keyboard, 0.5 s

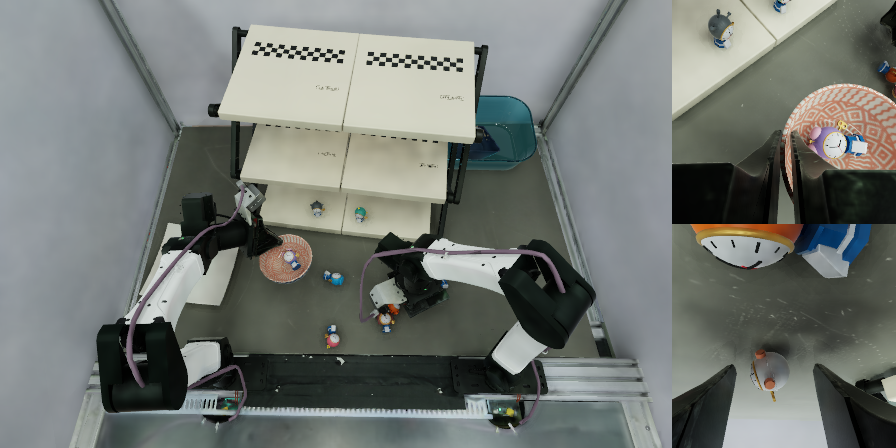R 202 934 344, 15 99 8, -40 -1 92, 62. L -160 815 422, 80 43 42, 57 -31 -76, 7. Camera 958, -3 87 49, 100 3 0

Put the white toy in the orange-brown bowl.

R> a1 x62 L> x7
